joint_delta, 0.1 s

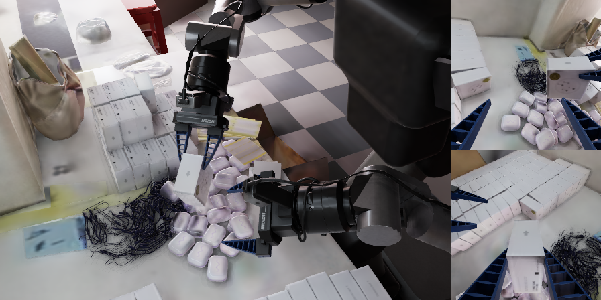R joints -59 -61 54 -112 110 -42 101, 445 -11 256, 38 65 -65, 82 -57 -9, 45. L joints 3 34 -3 -133 -133 -49 -101, 411 139 237, 75 -51 -43, -39 -86 34, 101. Camera 583 626 871, -23 -71 -67, -95 31 0

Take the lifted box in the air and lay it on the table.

R500500500500500500500496 L428515384536471553425500
